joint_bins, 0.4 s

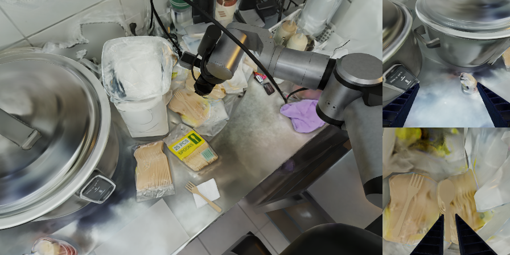R joints -69 -58 61 -68 -73 63 -86, 542 -313 51, 36 2 -93, 39 -91 13, 22. L joints 45 67 57 -122 109 50 119, 348 418 261, 76 -31 -57, -38 -92 -1, 103. Camera 200 0 775, 31 -24 -92, -61 -80 0

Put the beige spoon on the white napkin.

130 130 133 123 139 123 137 56 128 128 128 128 128 128 128 255
